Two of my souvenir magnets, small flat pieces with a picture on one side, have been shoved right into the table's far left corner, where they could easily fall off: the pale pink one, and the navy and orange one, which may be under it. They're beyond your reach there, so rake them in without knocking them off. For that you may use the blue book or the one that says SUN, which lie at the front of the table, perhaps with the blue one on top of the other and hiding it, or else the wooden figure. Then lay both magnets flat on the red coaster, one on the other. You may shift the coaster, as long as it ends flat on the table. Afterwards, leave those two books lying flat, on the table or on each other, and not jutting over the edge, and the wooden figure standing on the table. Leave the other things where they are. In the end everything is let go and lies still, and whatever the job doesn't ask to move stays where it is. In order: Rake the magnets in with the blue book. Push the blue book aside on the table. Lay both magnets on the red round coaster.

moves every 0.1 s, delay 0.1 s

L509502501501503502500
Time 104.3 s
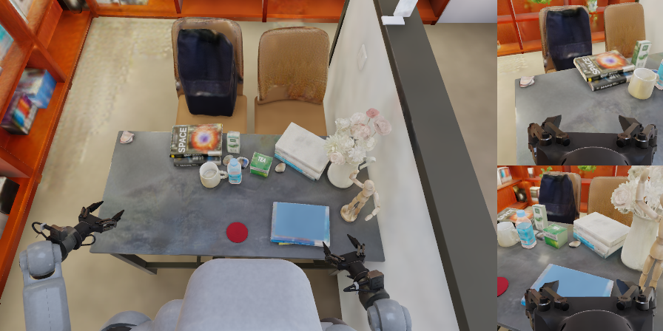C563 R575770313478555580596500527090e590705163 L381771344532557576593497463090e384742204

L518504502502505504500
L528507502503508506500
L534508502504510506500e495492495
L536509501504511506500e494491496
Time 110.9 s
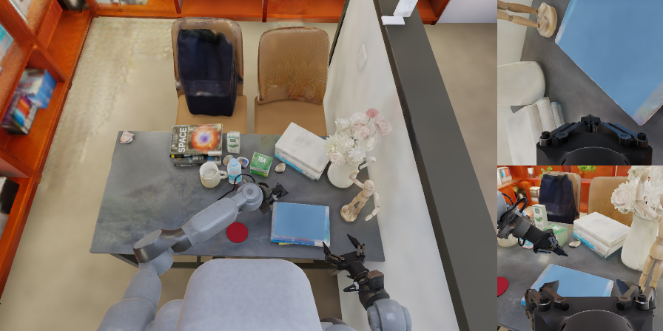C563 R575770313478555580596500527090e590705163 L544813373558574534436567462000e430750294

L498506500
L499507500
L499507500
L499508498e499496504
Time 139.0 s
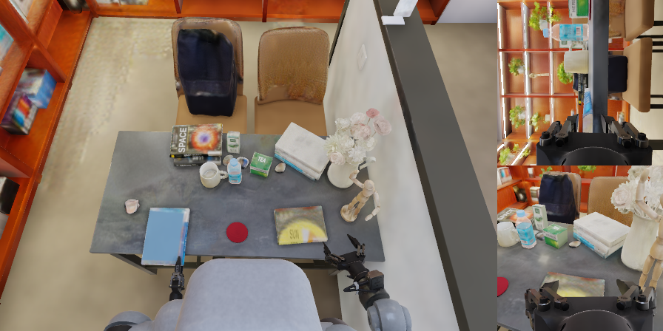C563 R575770313478555580596500527090e590705163 L433825308500501600501600499040e408751190

L498499501
L497499501
L498499502
L499499502
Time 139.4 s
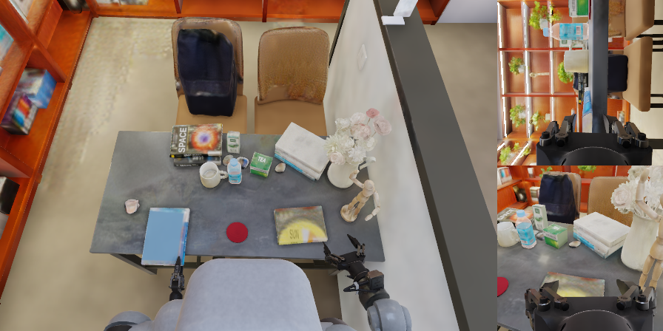C563 R575770313478555580596500527090e590705163 L433825308499500600501600500045e408750190

L489499493498500500500
L478499485496500500500
L473500480496500500500
L474499481496500500500
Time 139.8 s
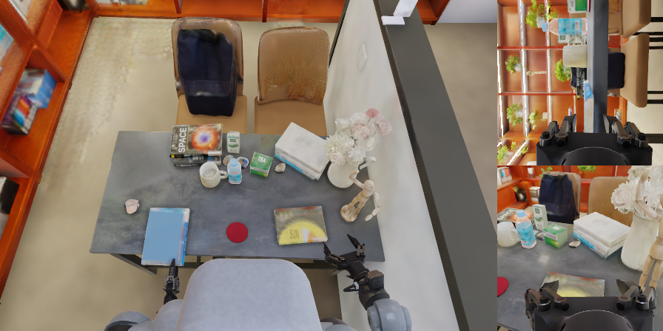C563 R575770313478555580596500527090e590705163 L427824304499503600501600497045e404747188

L475498482495500500500
L475497483494501500500
L486493491489501500500
L495489499484500501500
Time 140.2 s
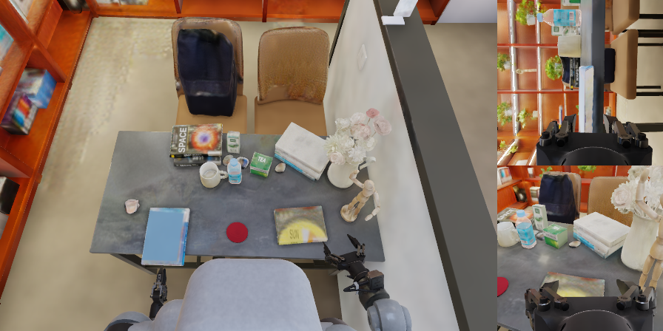C563 R575770313478555580596500527090e590705163 L416824297499513599501599487045e396738184

L503483508485500499500
L504482513486500499500
L504487523493501499500
L505491531
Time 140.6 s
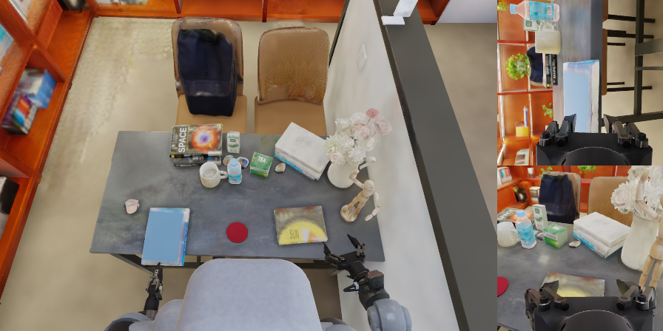C563 R575770313478555580596500527090e590705163 L415820301499534594500594466045e386727184

L501498533e506516507
L501498534e508518507
L500498534
L500498534
